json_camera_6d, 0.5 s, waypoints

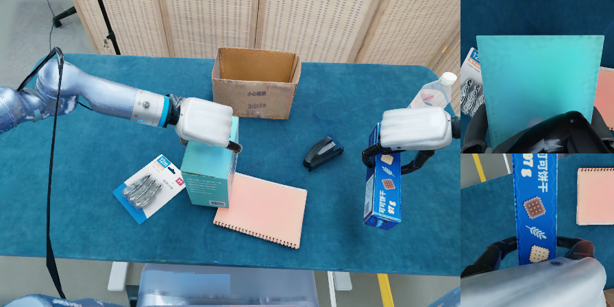R 302 27 593, -6 69 72, -95 -26 16, 40, tips 11 94 115, 2 127 141, -8 83 87, -26 81 81, -40 82 67. L -43 -19 657, -6 53 85, 99 16 -3, 95, tips 20 75 129, 31 159 133, 33 87 88, 41 86 64, 54 83 51. Camera 697, 1 -56 -83
{"right": {"position": [0.302, 0.027, 0.593], "rotation": [-0.297, 0.678, -0.673, -0.953, -0.257, 0.162], "gripper": 0.040, "thumb": [0.011, 0.094, 0.115], "index": [0.002, 0.127, 0.141], "middle": [-0.008, 0.083, 0.087], "ring": [-0.026, 0.081, 0.081], "little": [-0.040, 0.082, 0.067]}, "left": {"position": [-0.043, -0.019, 0.657], "rotation": [0.150, -0.832, 0.534, 0.987, 0.161, -0.027], "gripper": 0.095, "thumb": [0.020, 0.075, 0.129], "index": [0.031, 0.159, 0.133], "middle": [0.033, 0.087, 0.088], "ring": [0.041, 0.086, 0.064], "little": [0.054, 0.083, 0.051]}}

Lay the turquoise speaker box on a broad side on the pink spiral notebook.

{"right": {"position": [0.301, 0.027, 0.593], "rotation": [-0.297, 0.677, -0.674, -0.953, -0.257, 0.161], "gripper": 0.000, "thumb": [0.011, 0.094, 0.115], "index": [0.002, 0.127, 0.141], "middle": [-0.008, 0.083, 0.087], "ring": [-0.026, 0.081, 0.081], "little": [-0.040, 0.082, 0.067]}, "left": {"position": [-0.039, -0.014, 0.654], "rotation": [0.458, -0.735, 0.500, 0.888, 0.409, -0.211], "gripper": 0.052, "thumb": [0.020, 0.075, 0.129], "index": [0.031, 0.159, 0.133], "middle": [0.033, 0.087, 0.088], "ring": [0.041, 0.086, 0.064], "little": [0.054, 0.083, 0.051]}}
